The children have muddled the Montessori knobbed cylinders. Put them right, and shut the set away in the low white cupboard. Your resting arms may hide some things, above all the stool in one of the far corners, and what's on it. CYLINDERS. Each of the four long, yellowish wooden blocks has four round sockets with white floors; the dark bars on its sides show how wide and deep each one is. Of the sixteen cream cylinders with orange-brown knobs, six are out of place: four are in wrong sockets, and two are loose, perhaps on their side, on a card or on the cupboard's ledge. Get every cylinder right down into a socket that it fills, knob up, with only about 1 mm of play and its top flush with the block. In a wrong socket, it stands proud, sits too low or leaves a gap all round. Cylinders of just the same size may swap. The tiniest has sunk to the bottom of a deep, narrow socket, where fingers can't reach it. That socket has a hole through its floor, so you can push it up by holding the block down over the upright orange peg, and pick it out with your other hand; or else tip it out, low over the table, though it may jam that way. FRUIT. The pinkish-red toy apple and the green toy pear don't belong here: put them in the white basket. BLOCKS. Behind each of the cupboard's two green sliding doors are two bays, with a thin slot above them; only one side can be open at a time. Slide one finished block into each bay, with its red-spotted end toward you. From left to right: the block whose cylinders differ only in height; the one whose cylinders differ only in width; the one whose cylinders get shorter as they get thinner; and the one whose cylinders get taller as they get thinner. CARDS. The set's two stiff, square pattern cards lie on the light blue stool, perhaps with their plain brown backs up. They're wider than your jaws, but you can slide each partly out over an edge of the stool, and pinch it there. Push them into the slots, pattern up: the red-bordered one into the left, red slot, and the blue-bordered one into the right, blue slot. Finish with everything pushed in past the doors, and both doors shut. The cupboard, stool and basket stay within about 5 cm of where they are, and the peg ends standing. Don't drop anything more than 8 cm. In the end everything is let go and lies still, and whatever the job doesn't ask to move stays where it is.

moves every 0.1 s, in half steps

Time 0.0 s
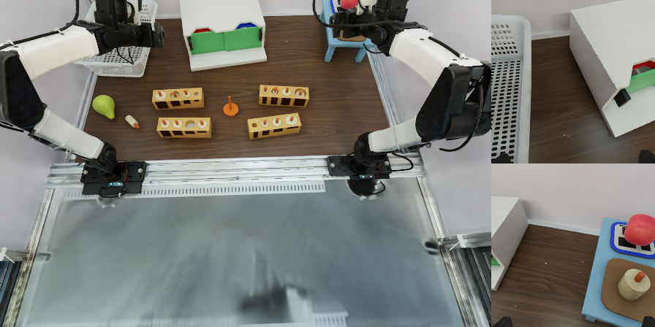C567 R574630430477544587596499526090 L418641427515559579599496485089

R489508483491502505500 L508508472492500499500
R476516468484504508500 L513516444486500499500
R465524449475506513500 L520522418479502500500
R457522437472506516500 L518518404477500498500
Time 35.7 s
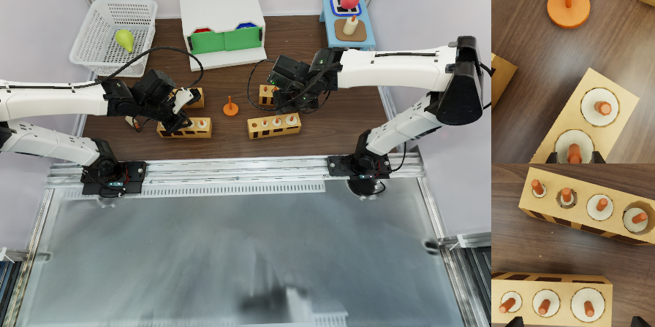C567 R533660369491591540598501519071 L449671362544585530556500417022

R536514574515466527478 L500454500
R509504555516466526486 L500452500
R499502555523462525482 L503434503
R492502556529460522482 L501430502
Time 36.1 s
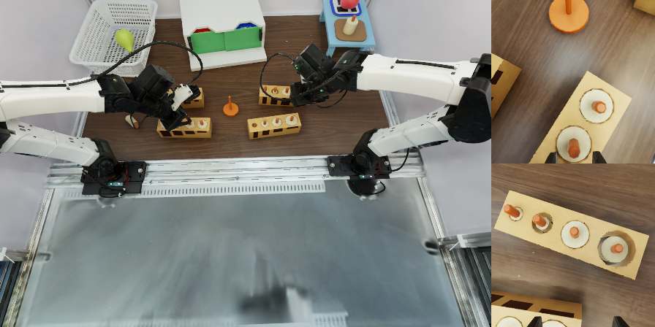C567 R540663378479587544595508529042 L449667362543585529556500417023

R493502545525466518487 L499444498
R498496551531468516492 L497456500
R489488549534468516493 L496474498
R493492545533470514495 L496480498
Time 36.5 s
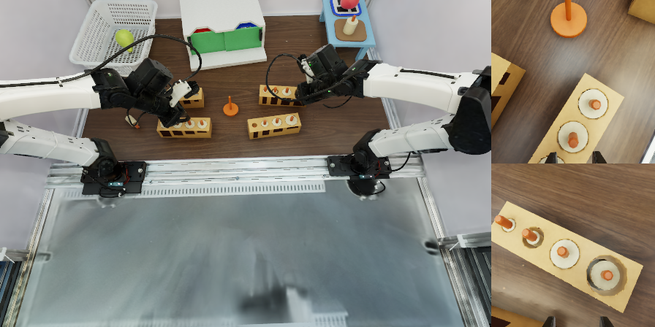C567 R543666385470581550591509540029 L449663361543586529556500417023

R498490544532474513500 L500478503
R488484539532476513500 L503476503
R487482534530478511500 L503478503
R489482530529480510500 L503484503
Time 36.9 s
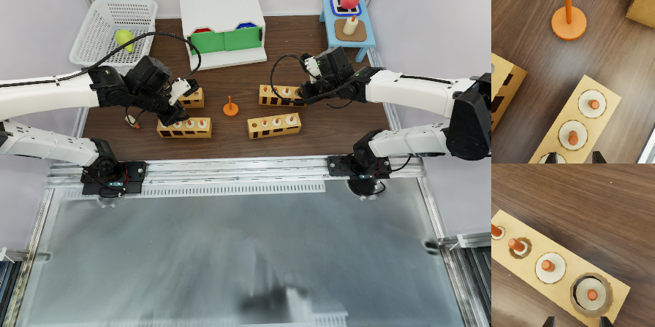C567 R545668389465576555588506547029 L449661361543585529556500417023

R489480527526482509500 L498494501
R491482526523484509500
R492482525523486509500
R492484522522486508500
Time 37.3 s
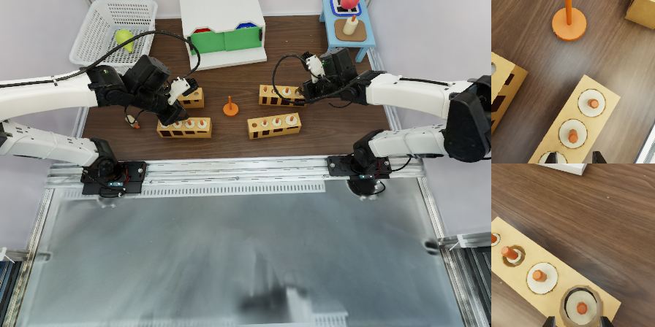C567 R546667392462572559586503551029 L449661361544585529556500417023

R491484518519488507500
R487482513516490507500
R488482510512492508500
R488484507511494507500
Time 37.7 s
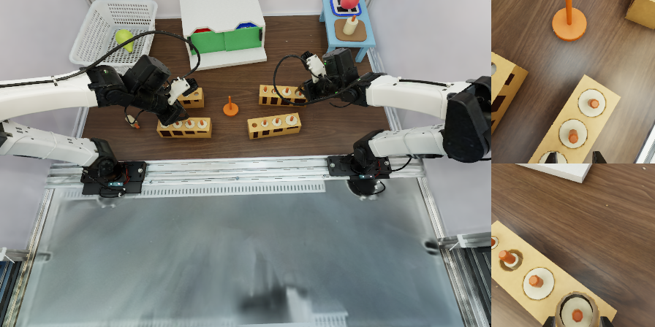C567 R546667394460569561584500554029 L449661361544585529556500417023

R490486506508494506500
R491488505508496506500
R493490504505496506500
R494492502504498505500
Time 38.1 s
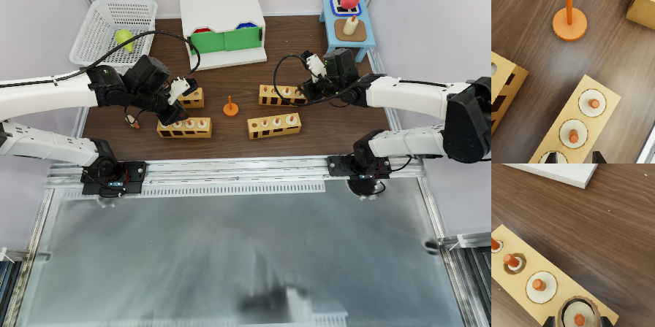C567 R545666394458566562583501555029 L449661361544585529556500417023

R497492503
R498496501
hold
hold
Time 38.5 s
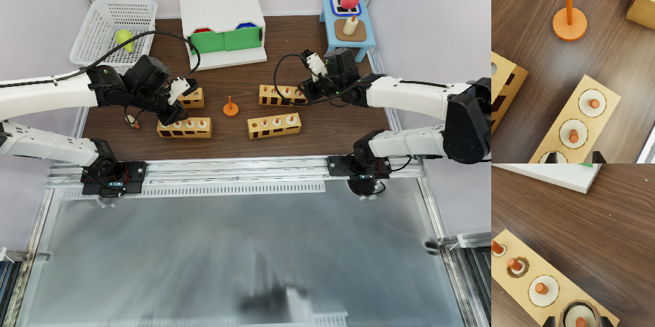C567 R544665394457565562583501556029 L449661361544585529556500417023

hold
R503514500
R506526500
R508534501
R507532502
R503526503
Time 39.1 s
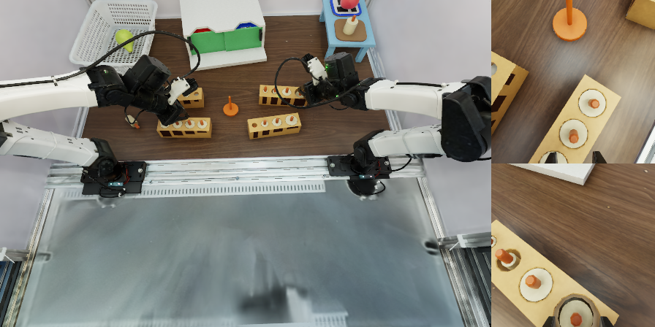C567 R546669394458566562583501555029 L449661361544585530556500417023

R497520503
R497520503
R498524501
R498524501
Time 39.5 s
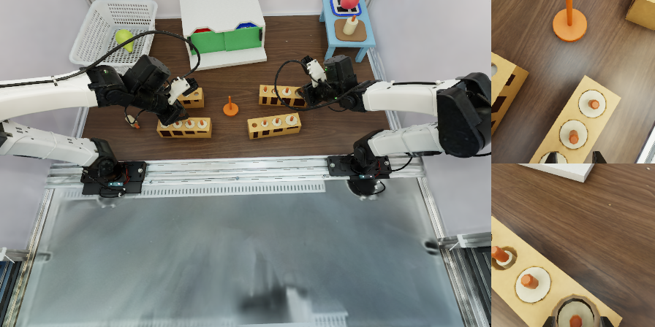C567 R546672394457565563583501556029 L449661361544585530556500417023

R498522501
R498516501
R498508501
R498506501
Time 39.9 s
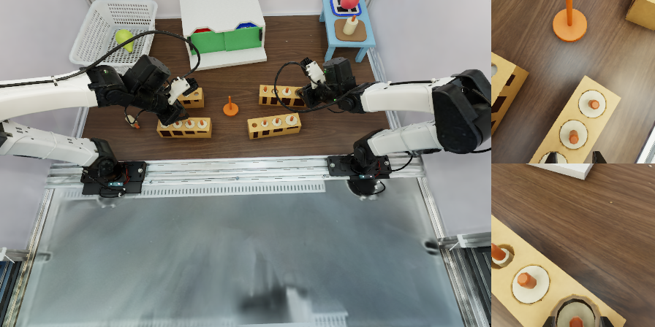C567 R546673395457565563583501556029 L449661361544585530556500417023

R500508500
R499508498
R502508499
R500504497
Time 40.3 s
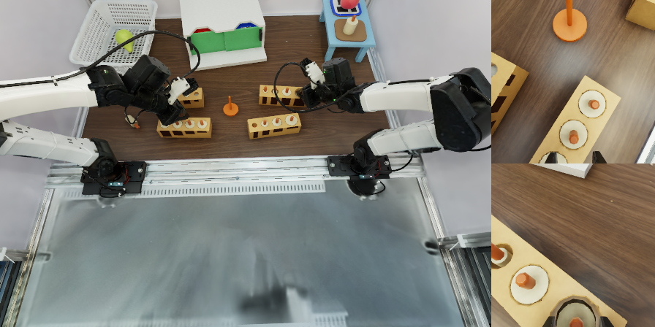C567 R546674395457565562583501556029 L449660361544585530556500417023

hold
hold
hold
R500500500500500500471
R500500500500500500471
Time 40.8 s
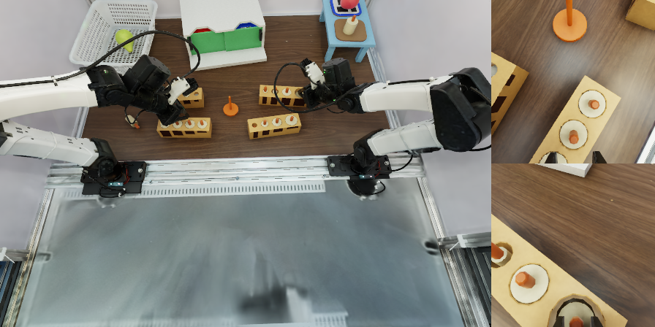C567 R546674395457565562583501556013 L449660361544585530556500417023

R500500500500500500484
R500500500500500500491
R500500500500500500491
R500500500500500500491
R500484500
R500470500
R500456500
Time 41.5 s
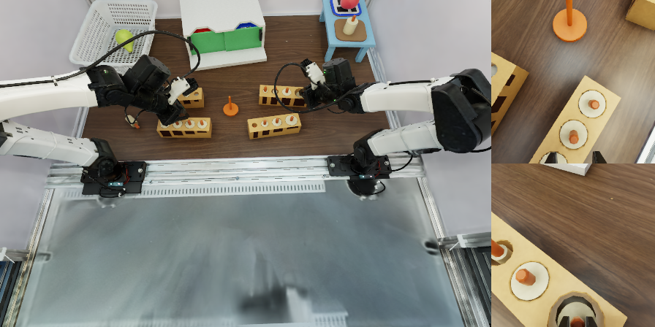C567 R546674394458566562583501556010 L449660361544585530556500417023

R497442503
R495430507
R495432507
R498432504
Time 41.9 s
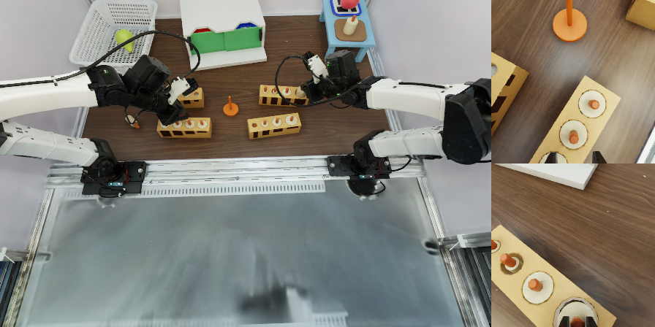C567 R546666394457565563583501556010 L449660361544585530556500417023

R498432501
R498448501
R500462500
R500478500
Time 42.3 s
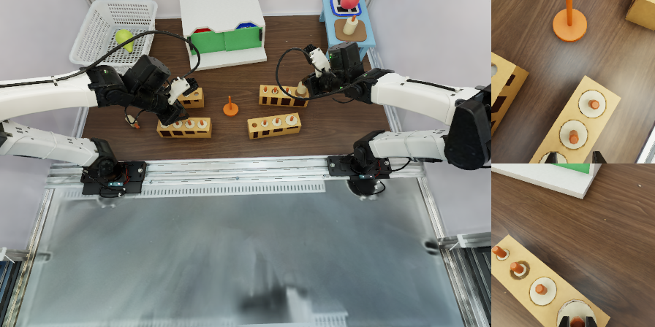C567 R546661394458566562583501555010 L449660361544585530556500417023

R500482500
R498476504
R495474507
R495474507
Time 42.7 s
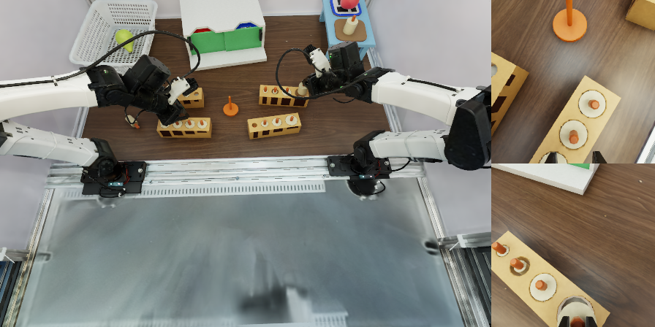C567 R546661394458567561583501556010 L449660361544585530556500417023

R497480505
R498490501
hold
hold
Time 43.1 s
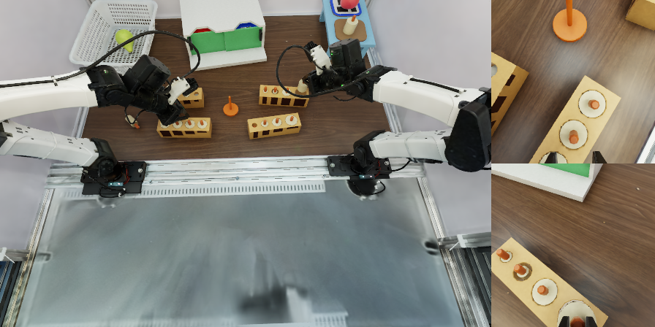C567 R546659395457566562583501556010 L449660361544585530556500417023

hold
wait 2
R496470501 L475494508500492500500
R493440501500498500491 L448488515500482500500
R494434502 L440486516500480500500
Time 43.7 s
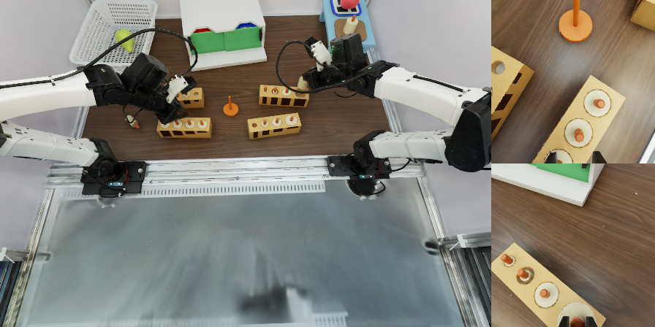C567 R545656395457566562583501556010 L448660362544585531558500418023

R477436498500492500491 L422484516498474501500
R463454490495488497491 L414492512495472504500
R446460485493482495491 L401498513495468507500
R427474488493478495491 L401500510492466506500
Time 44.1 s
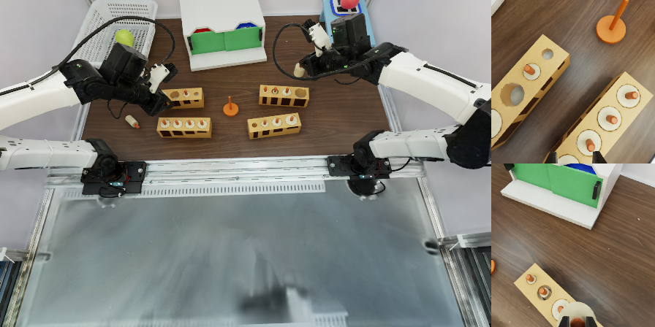C567 R538641396452562562579501561010 L436654368540582541571500430023

R420494489493478495491 L406502506492466506500
R413510490492476494491 L409506503491466508500
R438516492493484495491 L435508497491476508500
R435508497497486497491 L438504497492476506500
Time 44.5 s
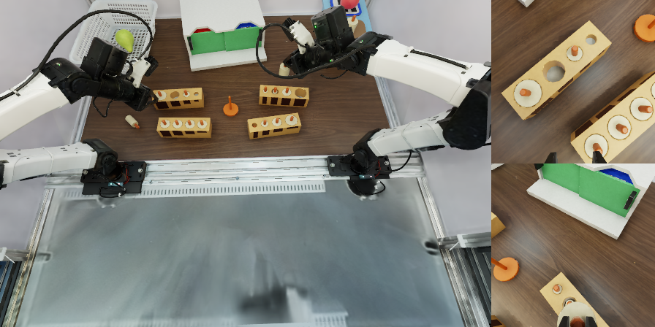C567 R527641395447565555573501569010 L425653371533583545581500441023

R429504497500486500491 L439500502493474504500
R408500499500482500491 L428492508494468502500
R429502502501486502491 L444490505497474500500
R429500505501488502491 L450486503497476500500
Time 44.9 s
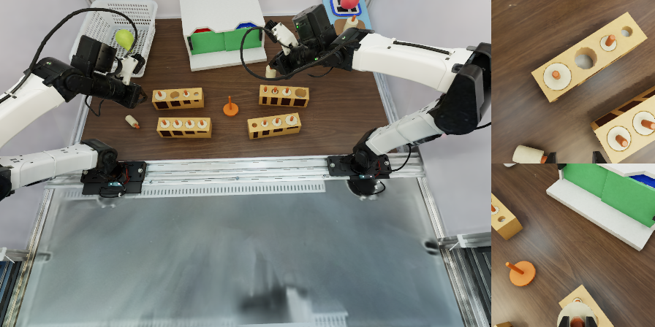C567 R516641394444567548566501575010 L415653373524585547589500454023

R423496505503488503491 L450482506500476500500
R402494501503484503491 L438478510500468500500
R423498502503488503491 L453480506500476500500
R426502502503490503491 L455480506500476500500
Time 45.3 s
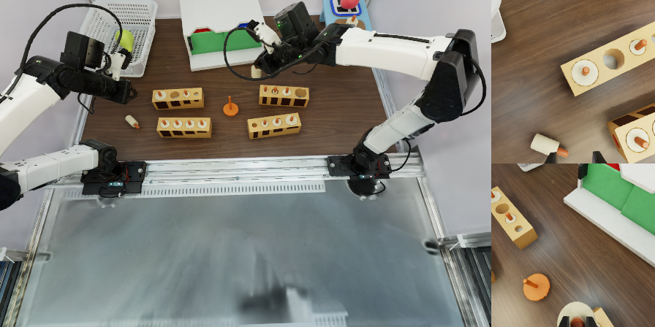C567 R504641394440567544560501580010 L408651375518585550594500466023

R424500503503490503491 L453480506499474498500
R405498502501488504491 L441478510499468498500
R423500502501490504491 L454480507500476500500
R428502501500492503491 L467484504499482498500
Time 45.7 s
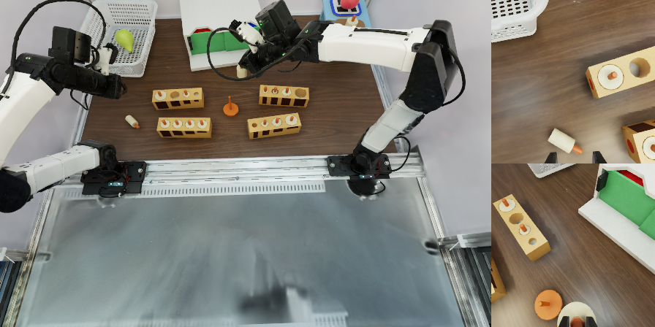C567 R492641394437566541555501583010 L401649377511584553598500479023

R425502500501492502491 L474490501497486500500
R405500499501490502491 L469490503497484500500
R426508496500492500491 L477490501499488498500
R431514495499492498491 L486490499499492498500
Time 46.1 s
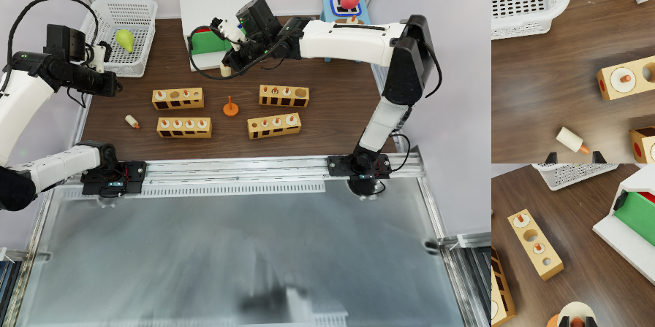C567 R480639394434565538550501586010 L397648378507584553599501486023

R432514497497494497491 L495492497
R412510498499492498491 L499492496
R432514494497494497491 L499492496
R435522491496494495491 L497492497
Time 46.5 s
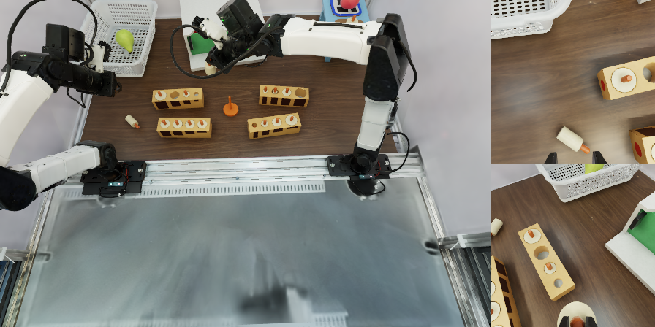C567 R468638394432564535547501588010 L397648378507585553599501486023

R437522493496494495491 L497494497
R415516495497494497491 L497496497
R434520493496494495491
R436526489495494494491
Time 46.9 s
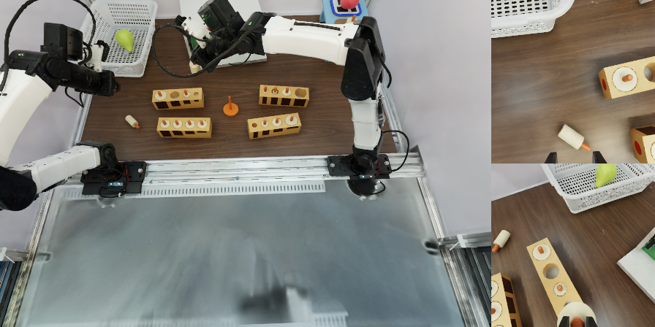C567 R457637395430563533544501590010 L396647377506585553599500487023

R435528491496496493491
R418520493498496494491
R436526489496496493491
R440538488495496491491
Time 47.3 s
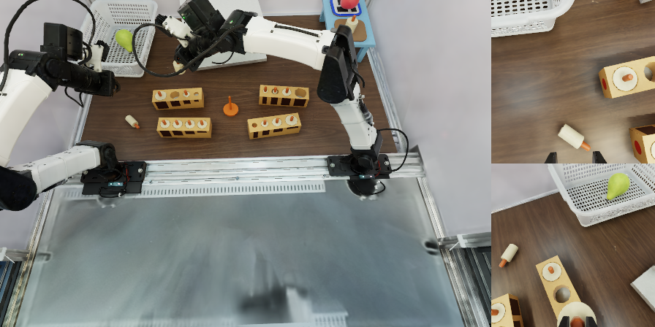C567 R444637394428562531540501592010 L396647377506585552599500487023

R441546492494498490491
R425542498496498493491
R442570494495498491491
R473598486494500487491
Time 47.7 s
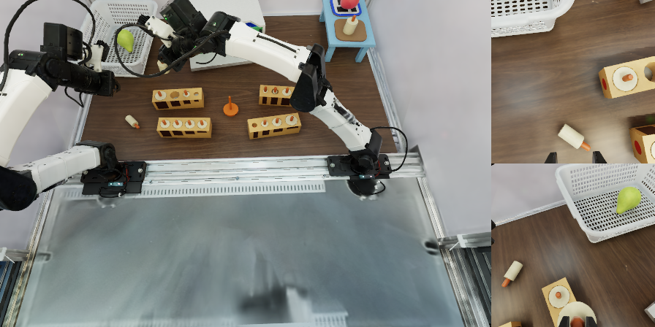C567 R433639395426561529538501593010 L396647377506585552599500487023

R501610486493502482491
R500586494497502490491
R494536500
R488506502505502509491
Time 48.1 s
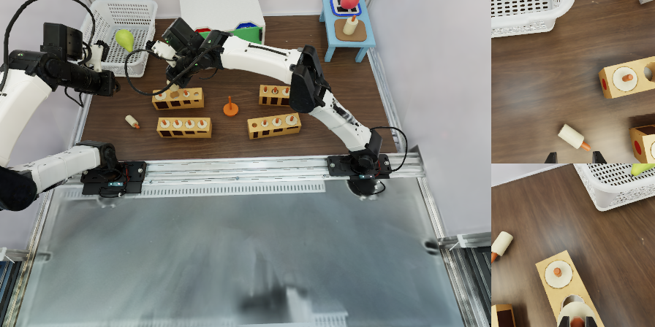C567 R434655393432569526537501593010 L396647377506585553599500487023

R490502501503502510491
R494506500504504507491
R496498498502504506491
R496488498504502507491
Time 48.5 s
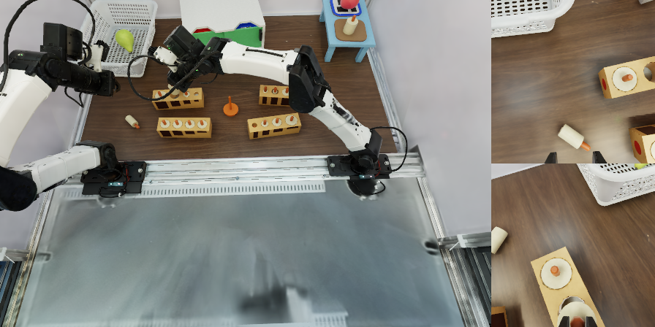C567 R433660394432569526537501593010 L396647377506585553599500487023

R496486498505502509491
R497494497504502507491
R500490497502502506491
R497474497504504507491
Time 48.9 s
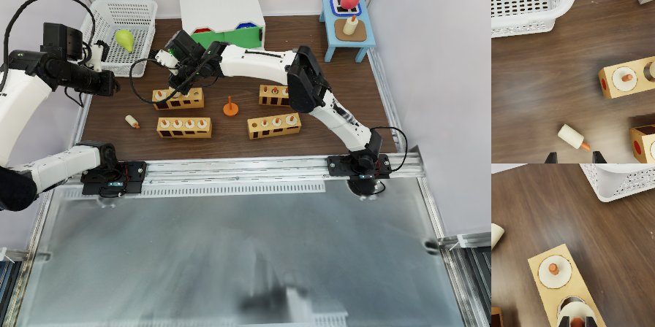C567 R433663394432569526537501593010 L396647377507585553599500487023

R497468497502502509491
R497468497504502507491
R499470496504502507491
R499470496502502506491
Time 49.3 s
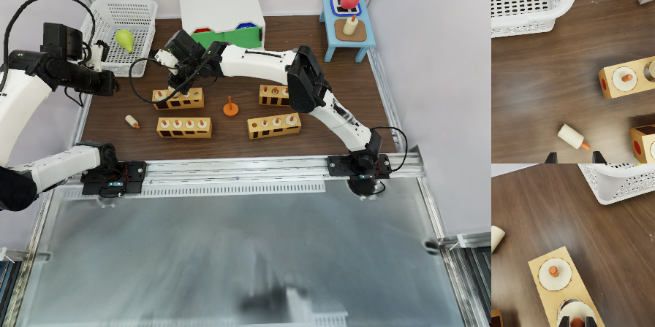C567 R433662394432568527537501593010 L396647377507585553599500487023

R500472497502502506491
R499476498502502506491
R499486498
hold
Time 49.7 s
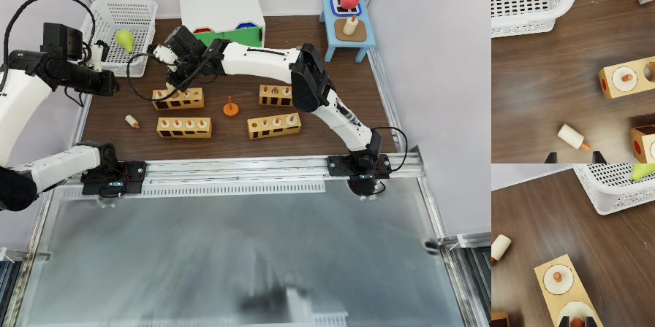C567 R433657393429565528537501593010 L396647377507585553599500487023

R501510502
R503514500
R503514500
R501512502
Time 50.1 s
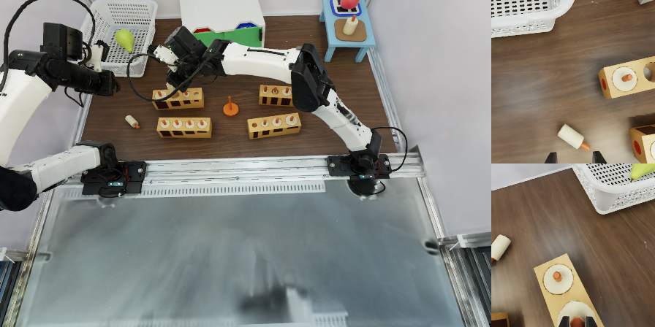C567 R433658393430565528538501592010 L396647377507585553599500487023

R500508500
R500506500
R500506500
R500506500
R500506500
R500506500
R500506500
R500506500
R500506500
R500506500
R500506500
R497512500
R494518500
R494522500
R494528500
R494536500
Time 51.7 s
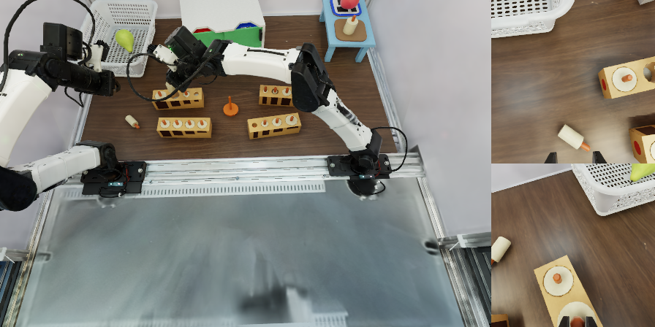C567 R432658393429564528538501592010 L396647377507585553599500487023

R497542500
R497540497
R499536498
R496530498
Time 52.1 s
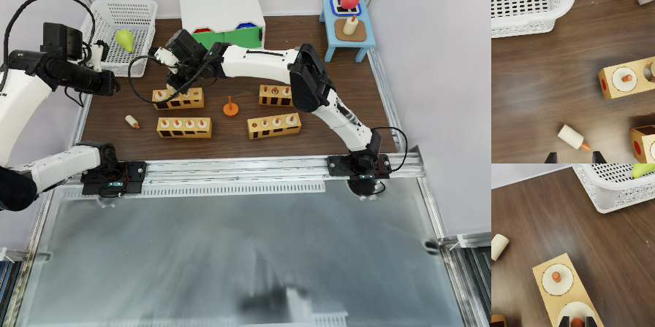C567 R433660393429565528538501592010 L396647377507585553599500487023

R497526500
R499526498
R499526498
R499526498
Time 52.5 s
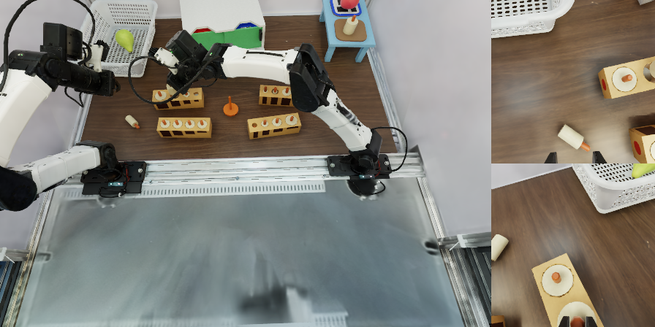C567 R432660394429564528538501592010 L396647377507585553599500487023

R499522498
R500516497
R500504497
R500496500
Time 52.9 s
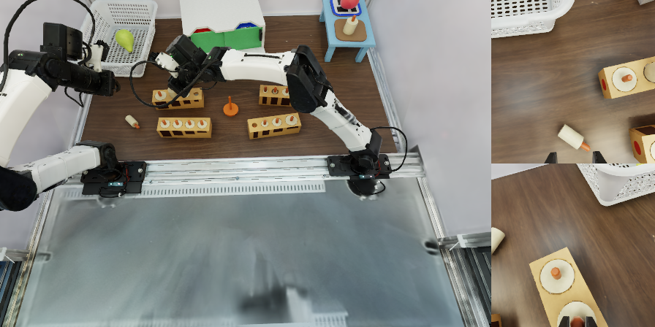C567 R432664393430566528538501592010 L396647377507585553599500487023

R500492500
R501492502
R501492502
R501492502
R501492502
R500492500
R501492502
R500494500
R500494500
R500494500
R501494502
R500494500
R500494500
R500494500
R500494500
R500496500
R500498500
R500500500
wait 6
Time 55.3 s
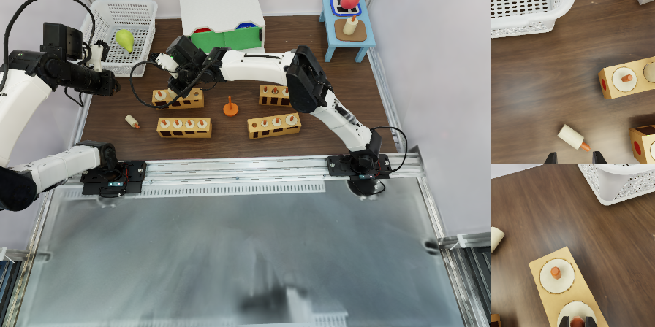C567 R432664393430566528538501592010 L396647377507585553599500487023

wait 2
R500500500
R498502501
R498508501
R498512501
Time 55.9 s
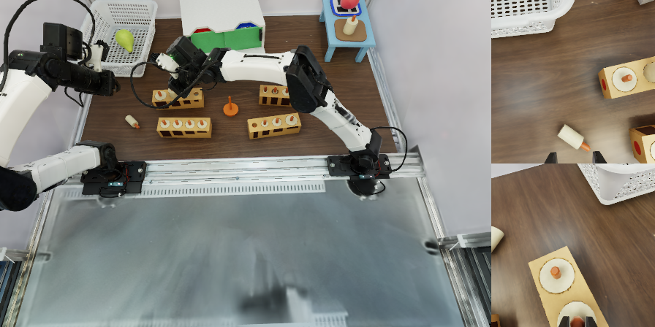C567 R432665393430566528538501592010 L396647377507585553599500487023

R498514501
R498516501
R498516501
R498516501
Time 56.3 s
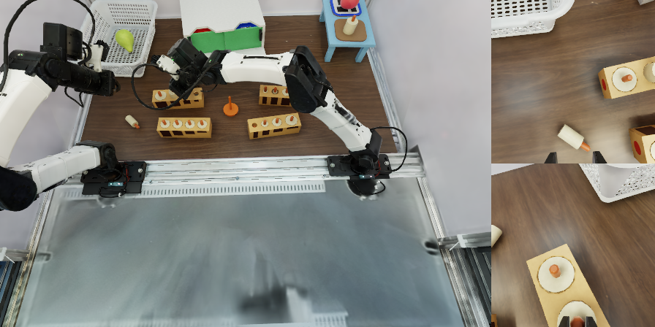C567 R432667393430566528538501592010 L396647377507585553599500487023

R498518501
R498520501
R498520501
R498522501
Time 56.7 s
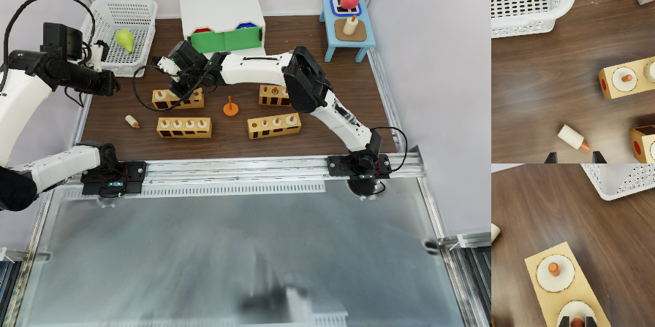C567 R432668393430565528538501592010 L396647377507585553599500487023

R498524501
R498524501
R498520501
R498516501
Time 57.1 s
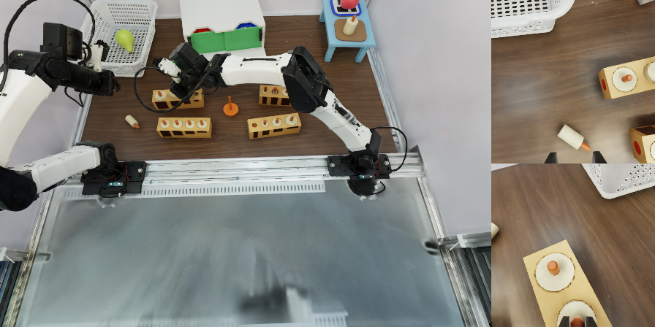C567 R432669393430565528538501592010 L396647377507585553599500487023

R498516501
R500516500
R500516500
R500516500
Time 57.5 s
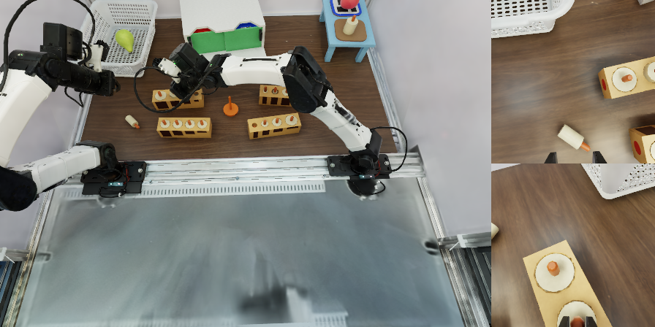C567 R432669393429565528538501592010 L396647377507585553599500487023

R500514500
R500514500
R500514500
R500514500
R500514500
R500514500
R500512500
R500506500
